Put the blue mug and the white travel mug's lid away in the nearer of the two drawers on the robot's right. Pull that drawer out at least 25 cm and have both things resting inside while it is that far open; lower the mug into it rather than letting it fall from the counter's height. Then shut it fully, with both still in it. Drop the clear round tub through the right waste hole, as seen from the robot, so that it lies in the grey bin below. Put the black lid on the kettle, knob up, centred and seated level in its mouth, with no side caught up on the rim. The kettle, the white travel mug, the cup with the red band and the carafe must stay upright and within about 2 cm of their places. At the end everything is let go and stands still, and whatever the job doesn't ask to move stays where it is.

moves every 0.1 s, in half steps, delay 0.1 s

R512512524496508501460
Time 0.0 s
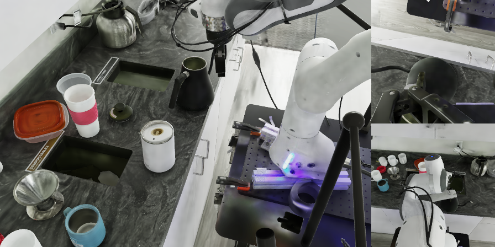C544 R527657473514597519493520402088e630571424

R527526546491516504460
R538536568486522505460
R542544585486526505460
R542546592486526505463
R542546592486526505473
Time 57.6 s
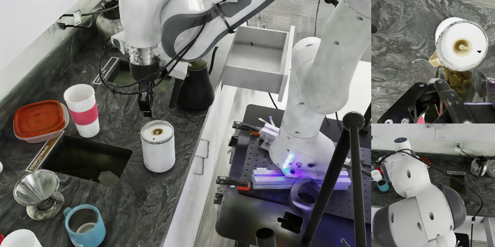C544 R473658421499600503496502400040e587556436

R433540402494502498500
R433540402494502498500
R433540402
R432540403
R432540405496502501500
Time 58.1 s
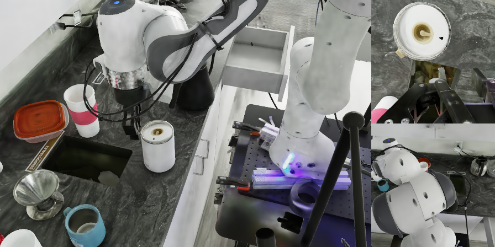C544 R466662406500600501498501400040e576557434

R432540405
R432540405
R432540403498502499500
R432540403
R432542403
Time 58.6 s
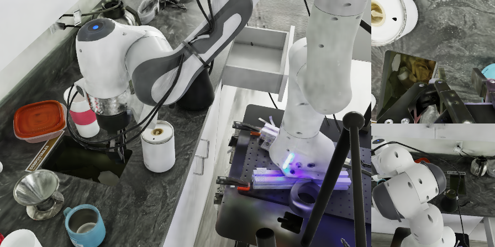C544 R458666390500600501499501400040e563559431

R435542402
R437540403
R439540401498502499500
R441538402
R443538402
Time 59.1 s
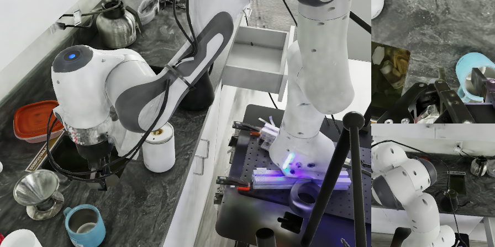C544 R450670373499600500500500400040e551565427

R445536409
R449534418
R454532430499504496500
R460530442499504496500
R465528451
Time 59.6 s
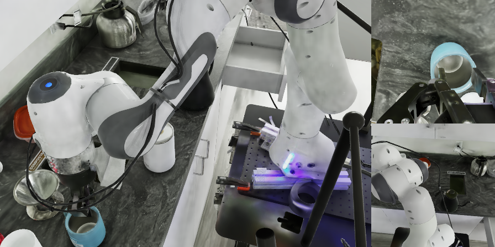C544 R443673358499600500500500400040e540572421

R470526459
R477522471
R481524476
R483524479
R483526477
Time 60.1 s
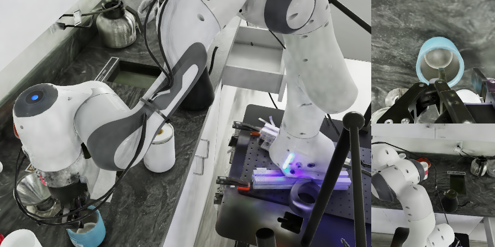C544 R441674353499600500500500400040e536575419

R484528475
R484528475
R487526480
R487524486
R488522491
